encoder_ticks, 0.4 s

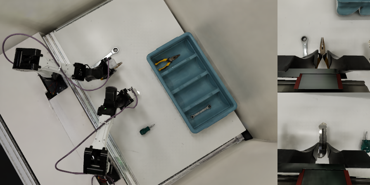R joints 52 101 62 -19 33 39, 304 -42 62, 70 0 -72, 3 -100 3, 31. L joints -37 85 32 15 -32 -22, 327 158 64, 86 2 -52, 1 -100 -2, 38. Camera 294 -176 1340, 6 10 -99, 85 -52 0
2636,3200,2751,1829,2425,2494,31,1623,3011,2410,2218,1683,1803,38

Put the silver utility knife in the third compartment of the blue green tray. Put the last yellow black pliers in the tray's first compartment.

2490,3203,2895,1754,2343,2369,0,1665,3117,2664,2123,1714,1849,0
